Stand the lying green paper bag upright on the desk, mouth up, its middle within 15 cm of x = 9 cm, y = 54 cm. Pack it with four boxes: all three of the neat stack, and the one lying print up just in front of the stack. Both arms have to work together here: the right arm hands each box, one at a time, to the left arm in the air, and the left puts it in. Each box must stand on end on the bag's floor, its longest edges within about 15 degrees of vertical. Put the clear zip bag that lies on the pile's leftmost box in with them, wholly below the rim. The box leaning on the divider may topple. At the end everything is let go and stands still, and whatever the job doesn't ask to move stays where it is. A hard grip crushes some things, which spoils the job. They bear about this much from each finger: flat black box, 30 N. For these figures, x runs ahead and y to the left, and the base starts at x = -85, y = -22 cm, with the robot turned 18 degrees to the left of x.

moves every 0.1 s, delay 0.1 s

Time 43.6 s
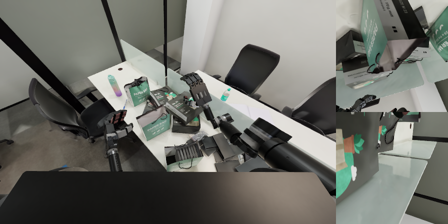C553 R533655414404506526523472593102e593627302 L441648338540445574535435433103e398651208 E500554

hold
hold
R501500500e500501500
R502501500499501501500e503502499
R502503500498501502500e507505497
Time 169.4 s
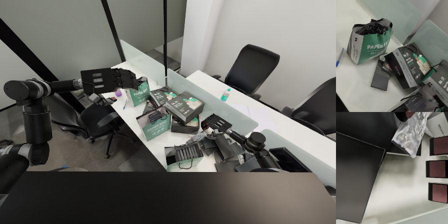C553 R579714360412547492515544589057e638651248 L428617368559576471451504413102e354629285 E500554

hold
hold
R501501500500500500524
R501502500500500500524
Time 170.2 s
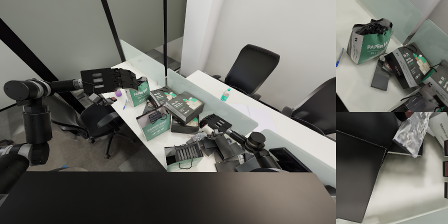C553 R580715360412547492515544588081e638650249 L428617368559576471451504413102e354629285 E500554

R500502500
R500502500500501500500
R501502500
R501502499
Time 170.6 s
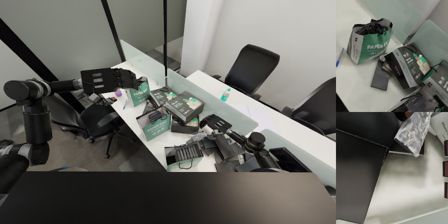C553 R580716360412547492516544588081e638651249 L428617368559576471451504413102e354629285 E500554

R500502500
R500502500
R500502500499501500500
R501502500
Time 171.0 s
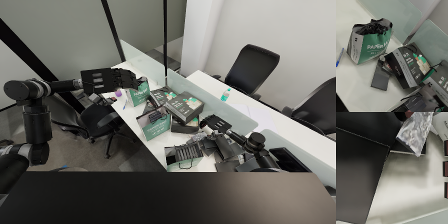C553 R580717360412547493516544588081e638651249 L428617368559576471451504413102e354629285 E500554

R500502500
R500502500
R500502499
R501502499
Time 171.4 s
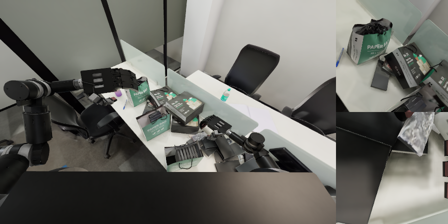C553 R580718360412547493517545588081e637651249 L428617368559576471451504413102e354629285 E500554

R501502500499500499500
hold
R500501500
R500502500
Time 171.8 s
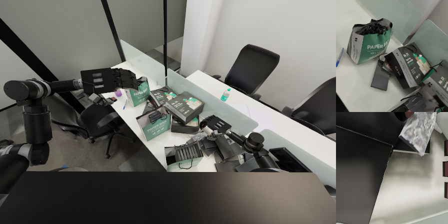C553 R581719360413548492517545588081e637651249 L428617368559576471451504413102e354629285 E500554

R500502500
R500502500
R500502500
R500502500
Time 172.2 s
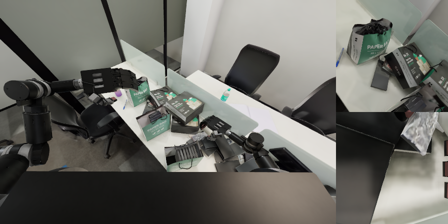C553 R581720360413548492517545588081e637651249 L428617368559576471451504413102e354629285 E500554

R500502500
R500502501
R500502501
R500502500
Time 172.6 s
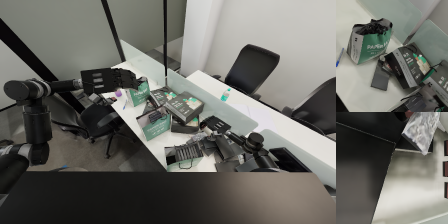C553 R581721360413548492517545588081e636651249 L428617368559576471451504413102e354629285 E500554

R499502500
R499502500
R500502500
R500502500
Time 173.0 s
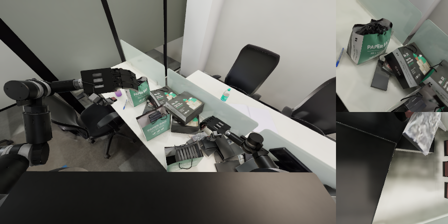C553 R581722360413548492517545588081e636651250 L428617368559576471451504413102e354629285 E500554

R500502500
R500502500
R500502500
R500502501
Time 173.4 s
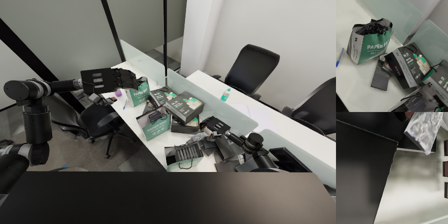C553 R581723360413548492517545588081e635651250 L428617368559576471451504413102e354629285 E500554

hold
R500501500
R500502500
R500502500
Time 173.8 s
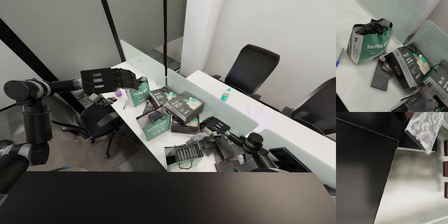C553 R581724360413548492517545588081e635651250 L428617368559576471451504413102e354629285 E500554

R499502500
R499502500
R500502500
hold
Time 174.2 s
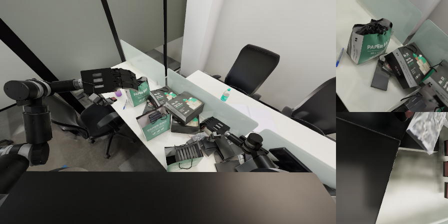C553 R581725360413548492517545588081e634651251 L428617368559576471451504413102e354629285 E500554

R500502500
R500502500
R500502501
R500502501
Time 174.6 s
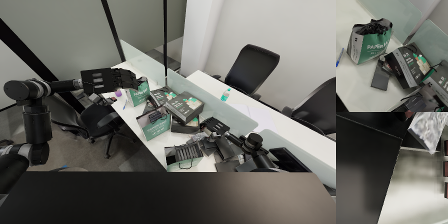C553 R581726360413548492517545588081e634651251 L428617368559576471451504413102e354629285 E500554

R499502500
hold
hold
hold
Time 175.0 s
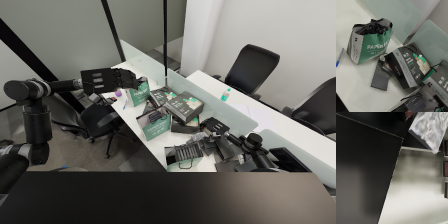C553 R581726360413548492517545588081e634651251 L428617368559576471451504413102e354629285 E500554

hold
hold
hold
hold
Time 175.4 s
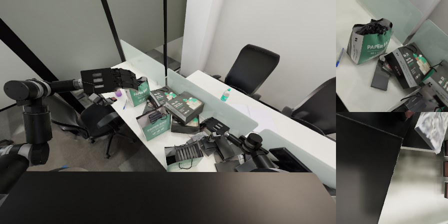C553 R581726360413548492517545588081e634651251 L428617368559576471451504413102e354629285 E500554

hold
R500500501
R500500502
R499500502
R499500502
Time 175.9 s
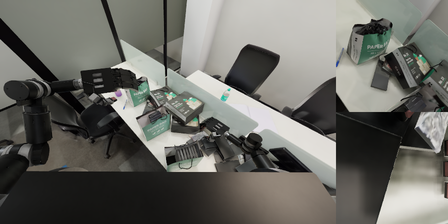C553 R581726360413548492517545587081e633651252 L428617368559576471451504413102e354629285 E500554

R499500502
R499500502
R498500502
R498500502
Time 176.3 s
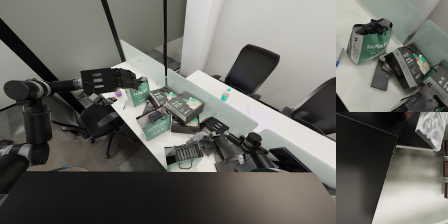C553 R580726361413548492517545587081e633651253 L428617368559576471451504413102e354629285 E500554

R499501502
R499500502
R499500503
R499500503
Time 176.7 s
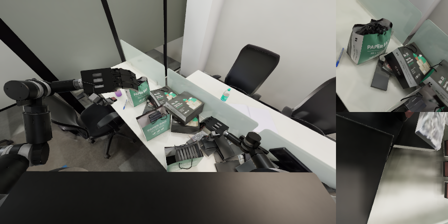C553 R580726362413548492517545587081e632651254 L428617368559576471451504413102e354629285 E500554

R499500502
R499500502
R499500502
hold
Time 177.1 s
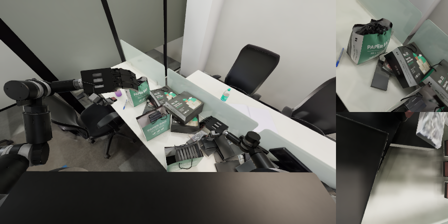C553 R579726363413548492517545587081e632651254 L428617368559576471451504413102e354629285 E500554

hold
hold
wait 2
R499500500500500500478
R499500500500500500478
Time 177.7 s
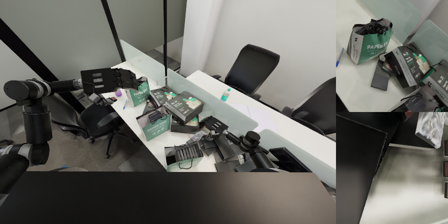C553 R579726363413548492517545588070e632651255 L428617368559576471451504413102e354629285 E500554

hold
hold
hold
hold
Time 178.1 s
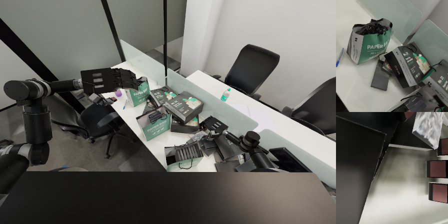C553 R579726363413548492517545588059e632651255 L428617368559576471451504413102e354629285 E500554

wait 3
R501495500
R501490499
R502481497
R502473495
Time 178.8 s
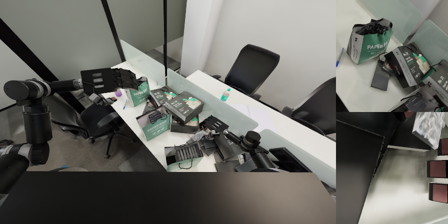C553 R579723363412547492517546587059e634651253 L428617368559576471451504413102e354629285 E500554

R501467493
R500462492
R500459492
R499457491
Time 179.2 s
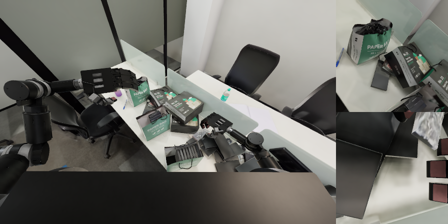C553 R579708360412547492517546587059e640650247 L428617368559576471451504413102e354629285 E500554

R495454492502500499500
R492453493503500499500
R483453495504500498500
R475453497506500498500
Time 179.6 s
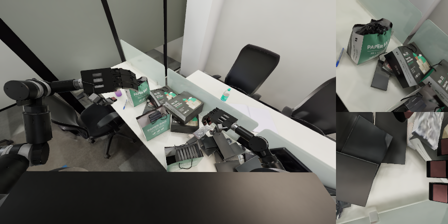C553 R576688356413549493518543588059e636651242 L428617368559576471451504413102e354629285 E500554

R471452498507499498500
R470452498507499498500
R470452498506499498500
R470452498506499498500
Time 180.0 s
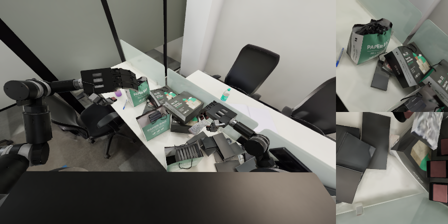C553 R564668355415552497518534592059e623653241 L428617368559576471451504413102e354629285 E500554

R483472500504500499500
R495492500e489500499
hold
hold
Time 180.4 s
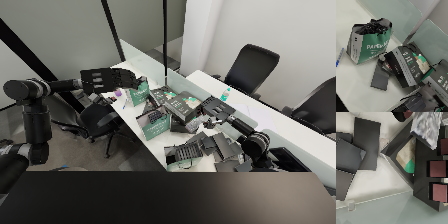C553 R558659355415553499518530594059e614654242 L428617368559576471451504413102e354629285 E500554

hold
hold
R497501503e498500500
R488502511502500501500e490500504
R476503520504500502500e480499509
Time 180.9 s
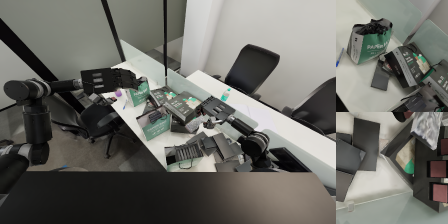C553 R557659356415553500518529594059e612654243 L428617368559576471451504413102e354629285 E500554

R465505527505501502500e471497514
R454505533506501501500e464495518
R443504534506500500500e458492521
R434502532507499499500e455489522
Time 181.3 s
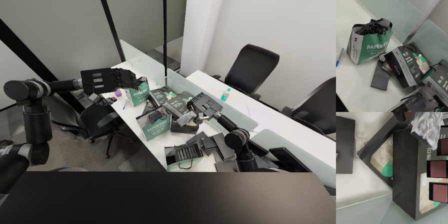C553 R541661368415552505519522596059e600652248 L428617368559576471451504413102e354629285 E500554

R429499528508499498500e454485520
R426496522509499497500e454483518
R426492515509498495500e456481515
R431490509509498494500e460480513
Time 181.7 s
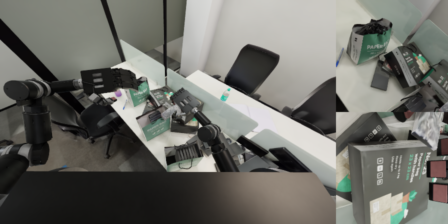C553 R511661379417555512519508598059e581646256 L428617368559576471451504413102e354629285 E500554

R438487505509498495500e465481510
R449488500508498495500e472483507
R462490498506498496500e480487504
R477494498503499498500e488492502
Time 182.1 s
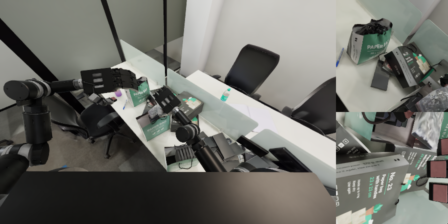C553 R488656380421559517516493598059e567639259 L428617368559576471451504413102e354629285 E500554

R491497499e495497501
hold
hold
hold
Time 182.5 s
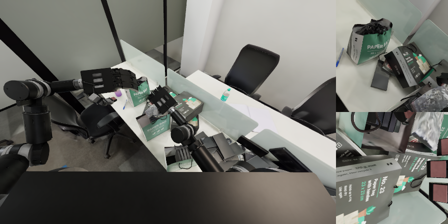C553 R484655380422560518516492598059e565637260 L428617368559576471451504413102e354629285 E500554

hold
R496507499501499501500e505502504
R491525499e516507513
R498542502e522508518
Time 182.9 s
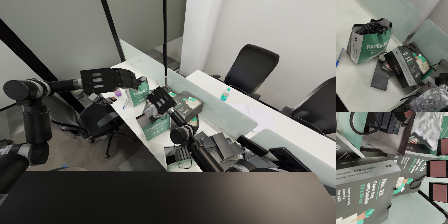C553 R482658380421559518515491598059e567638261 L428617368559576471451504413102e354629285 E500554

R505538503e521507517
R506518503e510503508
R502503501
hold
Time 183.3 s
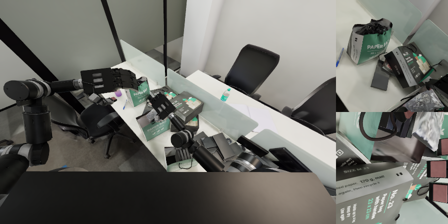C553 R483670380421559518515491598059e573640266 L428617368559576471451504413102e354629285 E500554

hold
hold
R500501500
R500502500
R500502500
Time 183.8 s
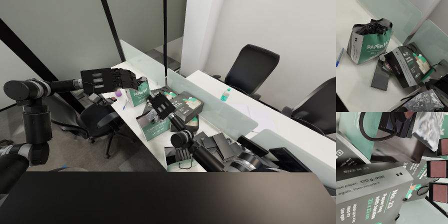C553 R483670380421559518515491598059e573640266 L428617368559576471451504413102e354629285 E500554

R500502500
R500503500
R500503500
R500503500
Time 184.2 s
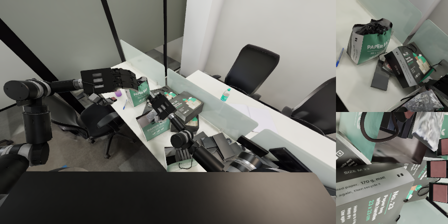C553 R483671380421559518515491598059e573640267 L428617368559576471451504413102e354629285 E500554

R500502500
R500502500
R500503500
R500503500
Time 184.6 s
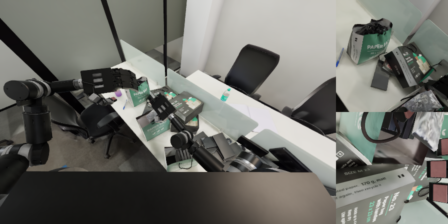C553 R483672380421559518515491598059e573640267 L428617368559576471451504413102e354629285 E500554

R500502500
R500502500
R501503500
R501503500
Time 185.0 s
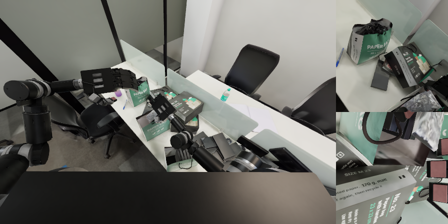C553 R483673380421559518515491598059e573640268 L428617368559576471451504413102e354629285 E500554

R500503500
R500502500
R500501500
hold
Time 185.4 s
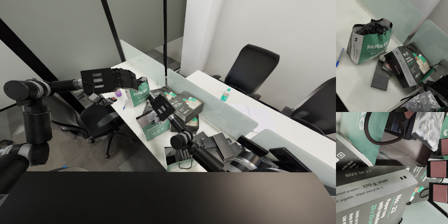C553 R483674380421559518515491598059e574640268 L428617368559576471451504413102e354629285 E500554

Re504501503
Re504501503
hold
hold
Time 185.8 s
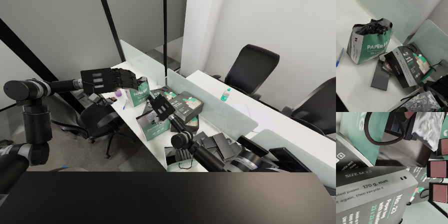C553 R483674380421559518515491598059e575641268 L428617368559576471451504413102e354629285 E500554

hold
hold
hold
hold
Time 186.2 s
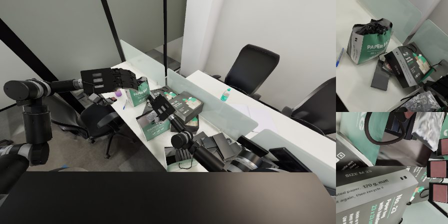C553 R483674380421559518515491598059e575641269 L428617368559576471451504413102e354629285 E500554

hold
R500500500500500500520
R500500500500500500520
R500499500500500500507
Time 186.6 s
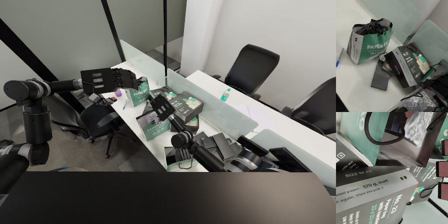C553 R483674380421559518515491598075e575641269 L428617368559576471451504413102e354629285 E500554

hold
R500488501
R500476500
R500461500
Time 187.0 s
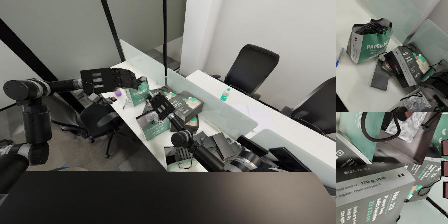C553 R483670380421559518515490598079e573640267 L428617368559576471451504413102e354629285 E500554

R500451500
R500470500
R500492499
hold
